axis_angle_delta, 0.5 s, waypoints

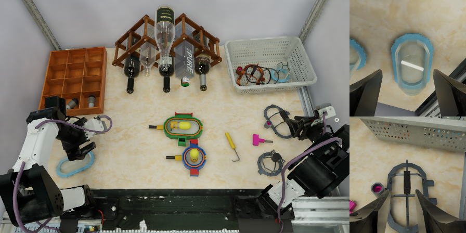R 305 -445 97, 92 36 -17, 35 -93 -8, 34. L 201 347 88, 12 -22 -97, -90 -43 -2, 72. Camera -153 -37 957, 48 4 -87, 0 -100 -4

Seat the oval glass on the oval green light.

right position: 0.0 0.0 0.0; rotation: 0.34 -0.36 0.87 0.1; gripper: 3.3
left position: -2.5 3.6 0.0; rotation: -0.81 -0.43 -0.39 0.8; gripper: 7.8
